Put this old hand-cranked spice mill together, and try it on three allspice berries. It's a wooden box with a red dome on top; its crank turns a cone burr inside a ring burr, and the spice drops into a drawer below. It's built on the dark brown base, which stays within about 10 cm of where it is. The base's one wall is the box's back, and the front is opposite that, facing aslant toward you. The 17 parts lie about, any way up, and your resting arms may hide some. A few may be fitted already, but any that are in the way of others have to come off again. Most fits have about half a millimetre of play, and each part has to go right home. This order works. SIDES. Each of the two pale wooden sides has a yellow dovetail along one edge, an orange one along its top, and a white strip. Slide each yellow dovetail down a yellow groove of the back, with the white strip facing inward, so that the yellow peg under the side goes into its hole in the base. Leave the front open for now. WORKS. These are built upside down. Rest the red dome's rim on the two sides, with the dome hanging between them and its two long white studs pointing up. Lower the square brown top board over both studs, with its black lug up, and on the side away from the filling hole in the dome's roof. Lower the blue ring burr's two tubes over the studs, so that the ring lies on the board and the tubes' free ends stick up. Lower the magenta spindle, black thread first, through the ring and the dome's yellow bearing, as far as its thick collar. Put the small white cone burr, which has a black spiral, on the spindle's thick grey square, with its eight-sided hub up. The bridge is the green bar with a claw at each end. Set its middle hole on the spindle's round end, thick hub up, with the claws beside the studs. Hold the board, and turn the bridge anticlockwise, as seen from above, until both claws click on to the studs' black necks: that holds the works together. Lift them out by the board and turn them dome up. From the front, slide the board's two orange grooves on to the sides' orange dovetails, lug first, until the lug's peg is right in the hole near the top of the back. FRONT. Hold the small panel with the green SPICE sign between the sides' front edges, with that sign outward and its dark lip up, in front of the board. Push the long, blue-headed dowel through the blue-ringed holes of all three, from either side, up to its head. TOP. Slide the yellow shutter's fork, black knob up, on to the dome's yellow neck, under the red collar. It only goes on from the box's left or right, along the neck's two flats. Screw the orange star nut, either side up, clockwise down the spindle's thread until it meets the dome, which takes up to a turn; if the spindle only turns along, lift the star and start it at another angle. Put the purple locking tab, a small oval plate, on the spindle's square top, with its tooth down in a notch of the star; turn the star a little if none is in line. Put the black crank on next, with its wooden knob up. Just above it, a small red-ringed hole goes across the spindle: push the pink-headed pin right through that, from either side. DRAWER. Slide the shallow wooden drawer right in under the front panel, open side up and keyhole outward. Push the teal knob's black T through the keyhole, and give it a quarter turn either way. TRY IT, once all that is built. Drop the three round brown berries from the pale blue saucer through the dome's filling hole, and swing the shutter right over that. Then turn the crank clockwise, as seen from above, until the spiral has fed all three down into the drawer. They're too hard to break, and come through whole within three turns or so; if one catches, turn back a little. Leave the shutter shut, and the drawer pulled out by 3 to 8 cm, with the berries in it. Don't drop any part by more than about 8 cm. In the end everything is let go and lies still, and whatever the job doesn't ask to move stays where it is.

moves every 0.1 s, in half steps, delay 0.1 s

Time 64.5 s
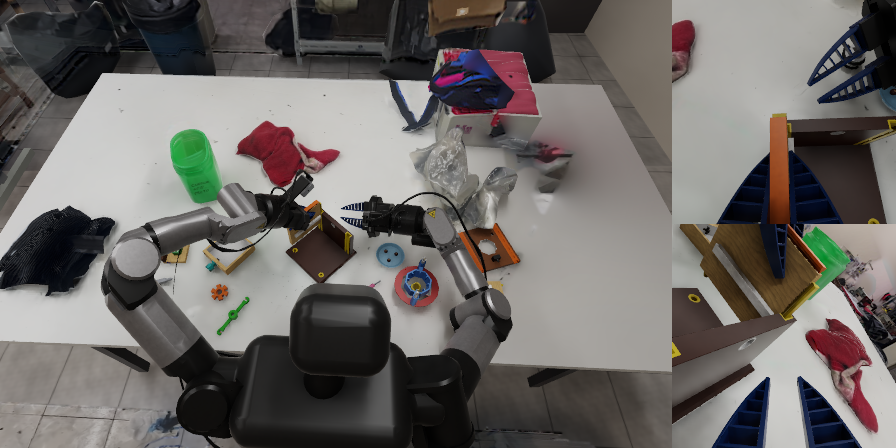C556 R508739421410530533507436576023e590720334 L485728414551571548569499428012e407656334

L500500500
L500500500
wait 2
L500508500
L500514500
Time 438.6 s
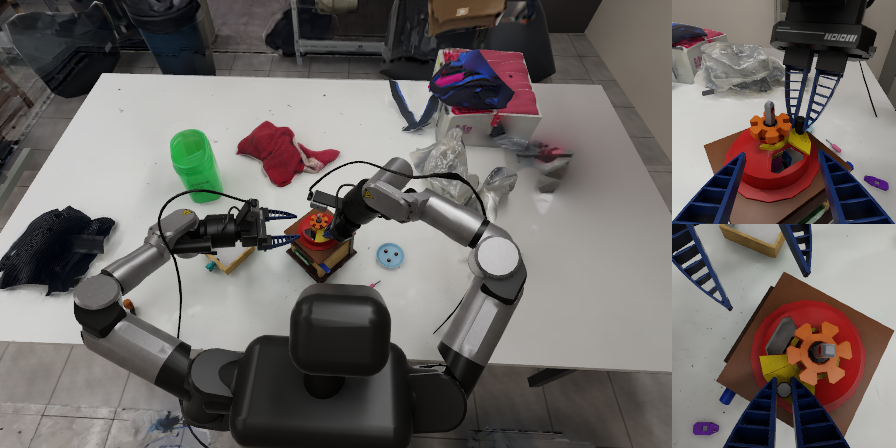C556 R496721390452587514528500596012e579661339 L477714393597517517518496402061e384682323

R495502496500512500490
hold
hold
hold
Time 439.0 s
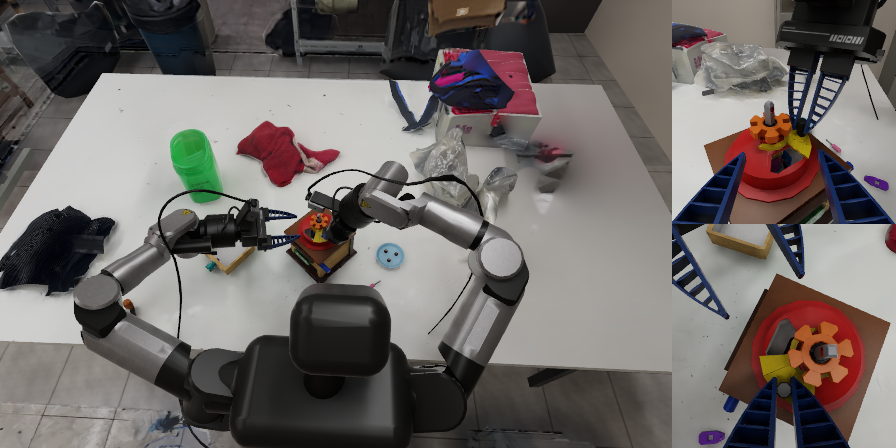C556 R495721390454587518535499594012e579661339 L477714393597517517518496402061e384682323

R503500501500500500514
R503500501500500500509
R500500500500500500506
hold
hold
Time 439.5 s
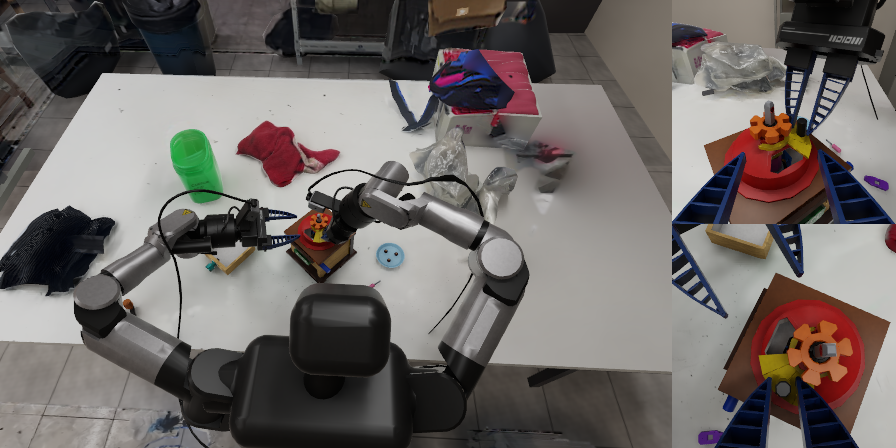C556 R495721390454587518535499594020e579661339 L477714393597517517518496402061e384682323

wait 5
R504492500 L504492495511504512478
R510486497499502503500 L508484489521506523478
R511480499 L513476486527508526487
R510480497 L512482484526510527500
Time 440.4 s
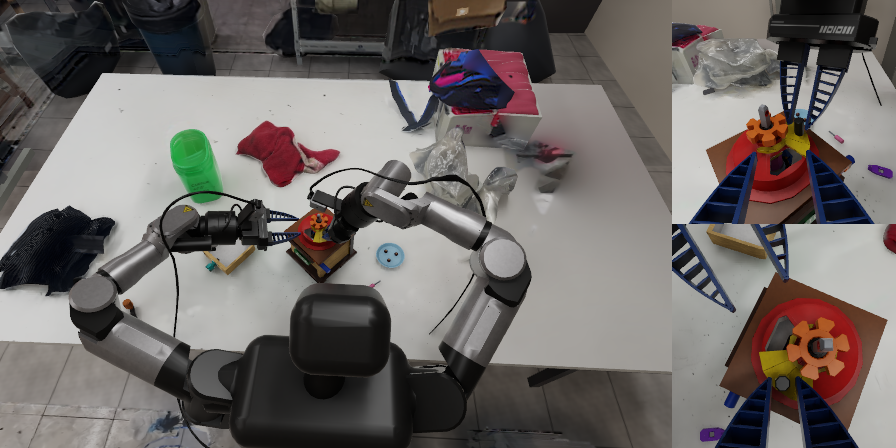C556 R496719390453587518535500594020e580661338 L478712391595526516515507401041e384679322

R510480497e511508499 L514486484526512527500
R511478499e513510500 L516490483527512526500
R512484501499502507500 L518494479525512525500
R511488503498504510500 L518498479525514525500
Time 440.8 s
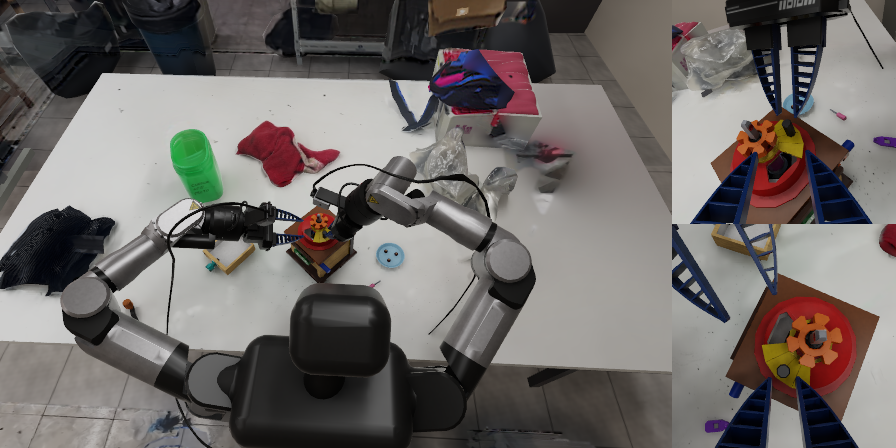C556 R498715389452586518535500594020e582662338 L481710388590541515504527404040e384674321

R513492502498504508500 L518502479525514525500
R511490503497504506500 L520506478522516525500
R508494502498502505500 L515504485515512515500
R508494502498502505500 L514506484512512514500
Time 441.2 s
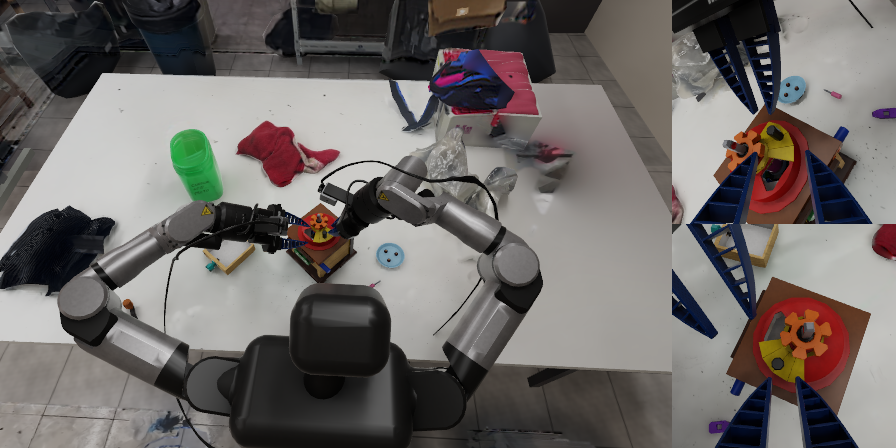C556 R500714389449584518537503593020e585663336 L484710384584552515491541409040e386671321

R508492502497504506500 L515512481517514518500
R506494503498502505500 L517508480515512515500
R507496505498502505500 L516510483513512516500
R507496505498504508500 L516514483514514518500e510500515
